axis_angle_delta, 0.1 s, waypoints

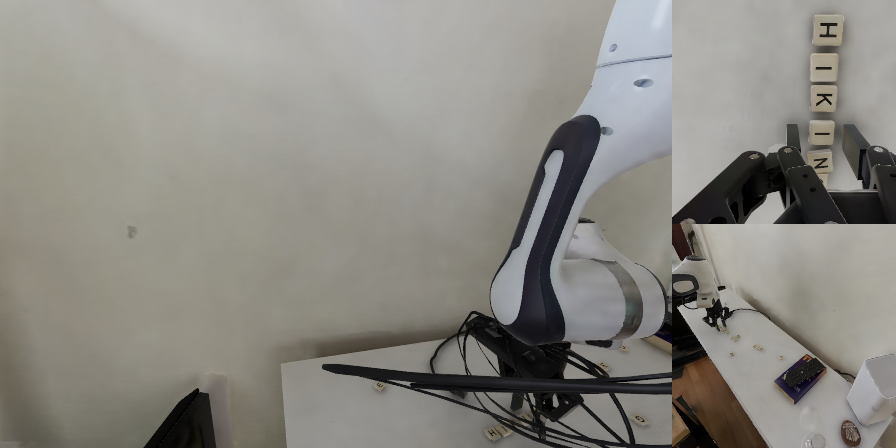R 421 84 20, -1 -1 -100, 100 1 -1, 37. Camera 129 547 494, 89 -34 -29, -36 -93 0

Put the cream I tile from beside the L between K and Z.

position: -0.5 -0.4 4.2; rotation: 0.82 -0.36 -0.44 0.9; gripper: 3.7
